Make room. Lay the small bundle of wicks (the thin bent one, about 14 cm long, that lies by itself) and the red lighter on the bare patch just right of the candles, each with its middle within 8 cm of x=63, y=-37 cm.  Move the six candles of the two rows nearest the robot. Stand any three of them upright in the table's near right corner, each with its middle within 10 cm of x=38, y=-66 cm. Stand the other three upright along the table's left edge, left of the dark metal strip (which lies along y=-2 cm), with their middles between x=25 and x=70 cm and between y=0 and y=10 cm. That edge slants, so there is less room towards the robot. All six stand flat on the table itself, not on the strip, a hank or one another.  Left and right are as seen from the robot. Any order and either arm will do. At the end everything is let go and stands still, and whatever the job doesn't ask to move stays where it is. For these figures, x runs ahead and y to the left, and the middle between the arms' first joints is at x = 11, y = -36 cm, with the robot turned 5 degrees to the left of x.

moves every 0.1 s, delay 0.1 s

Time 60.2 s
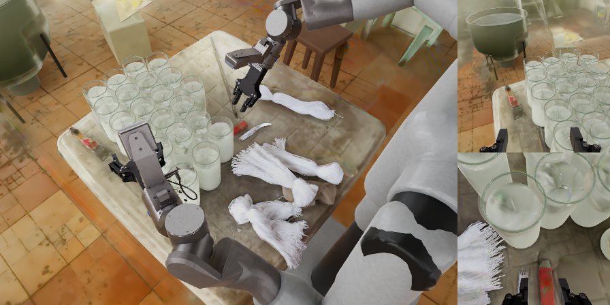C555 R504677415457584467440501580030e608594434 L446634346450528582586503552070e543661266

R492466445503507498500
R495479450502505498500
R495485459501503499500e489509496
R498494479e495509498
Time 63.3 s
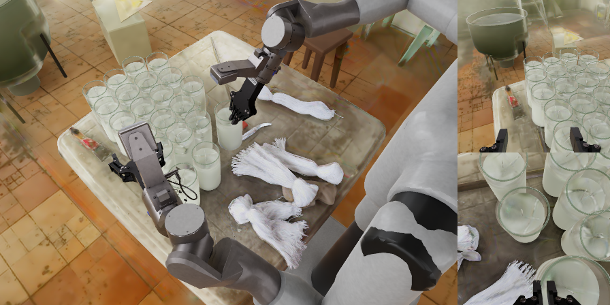C555 R500665390458587474449501586006e603595432 L446634346450528582586503552070e543661266

R497495500
R497495500
R497495500
R498496500
R498498500
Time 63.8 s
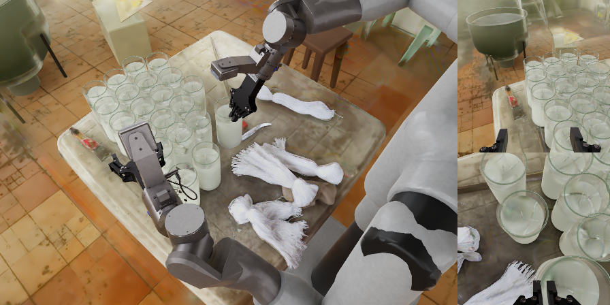C555 R499663390457587474449500586006e603594432 L446634346450528582586503552070e543661266

hold
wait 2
R508499503
R517499505
R535500511
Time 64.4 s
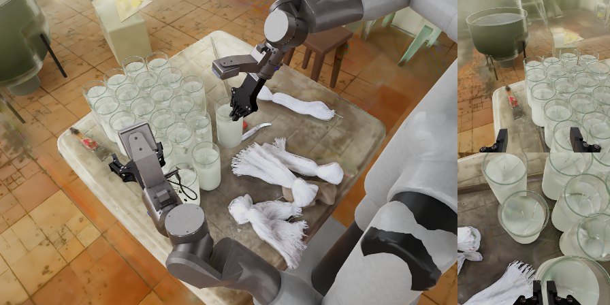C555 R501662390457586474449500586006e606594433 L446634346450528582586503552070e543661266

R549501516
R559502520
R564503520
R565503519
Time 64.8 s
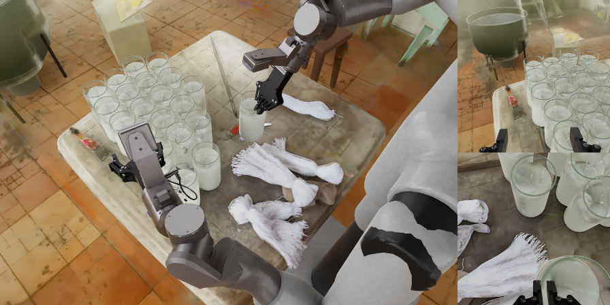C555 R520662397456586474448500586006e625592437 L446634346450528582586503552070e543661266

R565503519
R565502519
R565502519
R565502519
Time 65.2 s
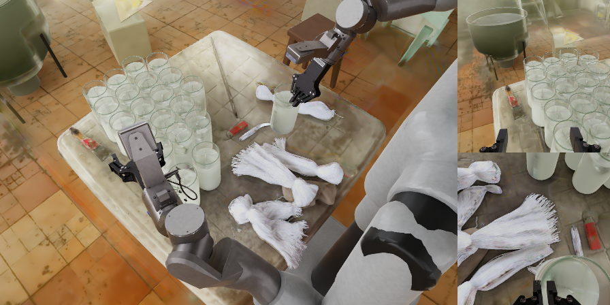C555 R545662404457586474448499585006e652591434 L446634346450528582586503552070e543661266

R565503519e567505466
R564503519
R564503519
R564503518
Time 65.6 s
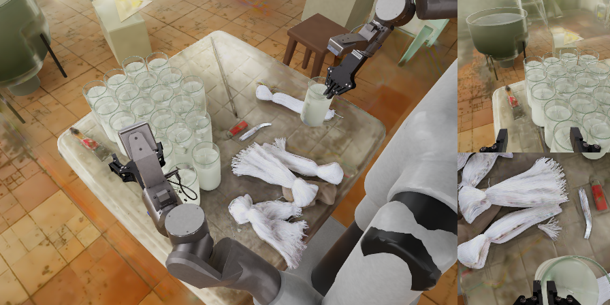C555 R570663413457586474447499585006e677591421 L446634346450528582586503552070e543661266

R564504518
R563504517
R562504519e527485455
R556507517e518480465
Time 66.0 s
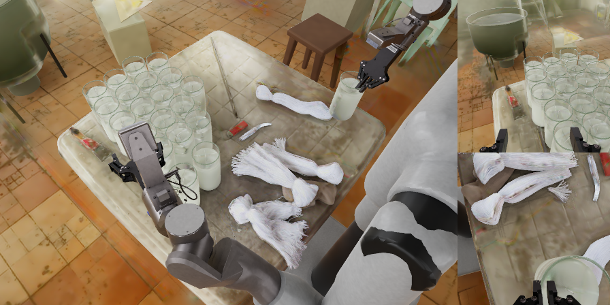C555 R595663420456586474447499585006e694591402 L446634346450528582586503552070e543661266

R553512514499502498494
R539522508
R528528506
R516532500e496489508
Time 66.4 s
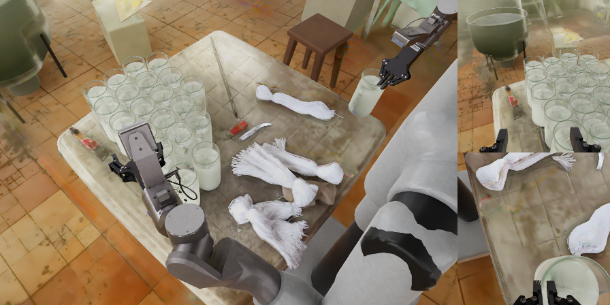C555 R612668426457587475448498585006e699586392 L446634346450528582586503552070e543661266

R510532499e494489513
R505526495497500498494
R504519494
R501511496499500500520
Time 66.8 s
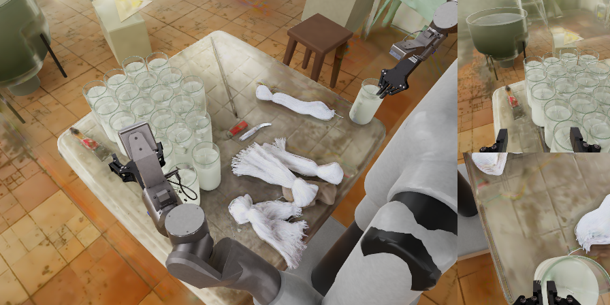C555 R615678427457587475448499586006e697583396 L446634346450528582586503552070e543661266

R502506496499500500520
R502504496499501499516
R503504496
R503504496
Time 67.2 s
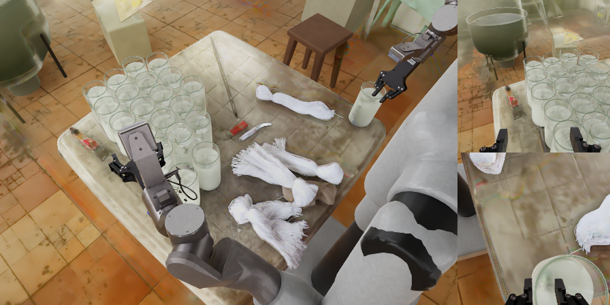C555 R615679427456587475448498586024e697583396 L446634346450528582586503552070e543661266

R503504496
R502503497
R502502498
R501501499
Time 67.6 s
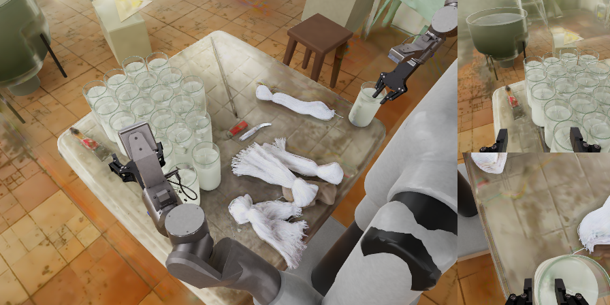C555 R615680426457587475449499586024e697583396 L446634346450528582586503552070e543661266

hold
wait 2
R500488500
R500477500
R490463501
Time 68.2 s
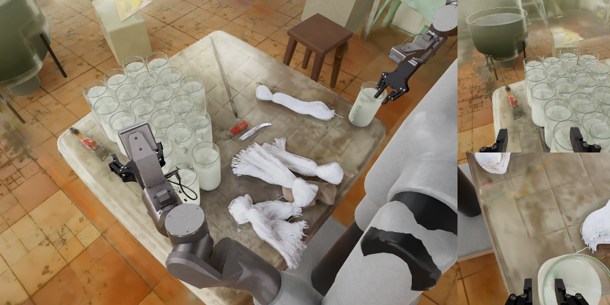C555 R616678426458587474449501586024e697583396 L446634346450528582586503552070e543661266

R483455499
R461467495e494498513
R444483492e485503533
R436495484
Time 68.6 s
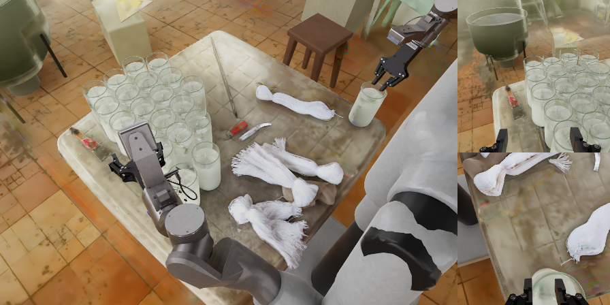C555 R606665425457587476450500587024e696583396 L446634346450528582586503552070e543661266

R434497485
R432498485
R431497485500497502500
R432497485
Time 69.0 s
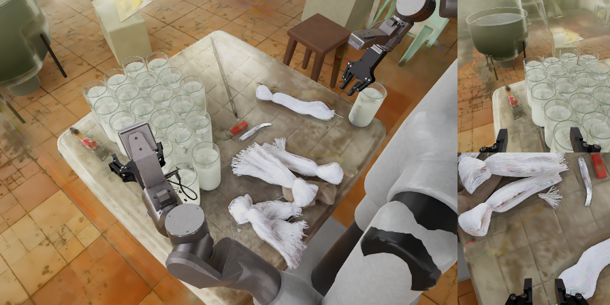C555 R580665419458587475450500587024e684589415 L446634346450528582586503552070e543661266

R432497486
R432497485
R432496485
R432496486e434526522
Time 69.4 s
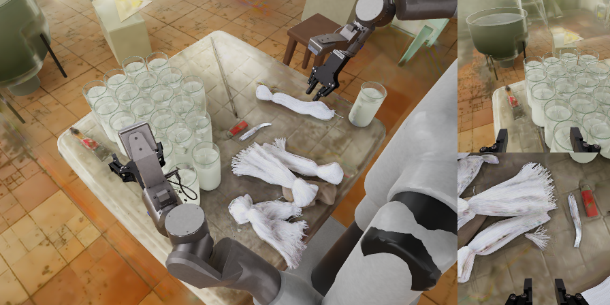C555 R554665414458587475449500586024e662597430 L446634346450528582586503552070e543661266

R431497486e432527515
R432499483
R433499484
R432497486
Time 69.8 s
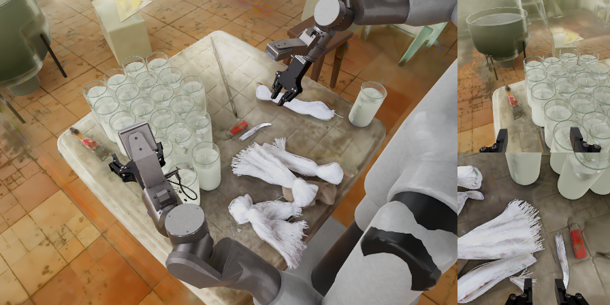C555 R528665409458587474449500586024e636606435 L446634346450528582586503552070e543661266

R432497487
R433498486
R435498486
R446498488
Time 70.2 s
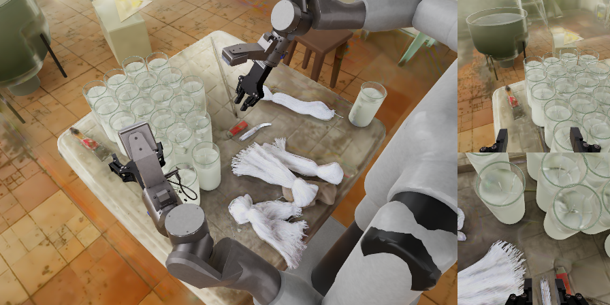C555 R502665404457587474448500586024e611608432 L446634346450528582586503552070e543661266

R456498491
R470499495
R479498496
R489499498
